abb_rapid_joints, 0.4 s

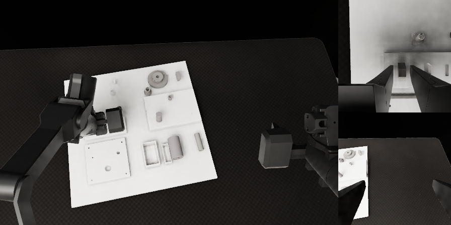R joints 1 69 73 -44 -1 -1, 347 -244 288, 77 3 -64, 4 -100 0, 86. L joints -8 119 85 -37 -6 -17, 455 204 33, 32 6 -95, 18 -98 0, 21. Camera 146 0 778, 43 -1 -90, -1 -100 1
T_ROB_R: MoveAbsJ [0.5,68.6,72.8,-44.3,-1.3,-1.0], vmax, fine, tool0;
T_ROB_R: g_MoveTo 85.7;
T_ROB_L: MoveAbsJ [-7.8,119.3,84.6,-37.4,-5.8,-17.4], vmax, fine, tool0;
T_ROB_L: g_MoveTo 21.3;

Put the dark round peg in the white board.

T_ROB_R: g_MoveTo 86.0;
T_ROB_L: MoveAbsJ [-8.4,119.6,91.2,-44.2,-5.1,-15.3], vmax, fine, tool0;
T_ROB_L: g_MoveTo 20.8;
